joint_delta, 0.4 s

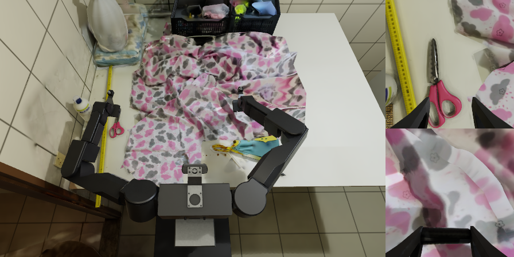R joints -91 41 109 -78 -106 -29 49, 583 -276 86, 33 5 -94, 9 -100 -2, 48. L joints 57 -61 -48 81 72 6 -74, 525 446 146, 43 -5 -90, -12 -99 0, 46. Camera -144 13 1210, 46 -1 -89, -1 -100 0

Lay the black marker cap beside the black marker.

R526731486367587618497455 L500500500500500500500501
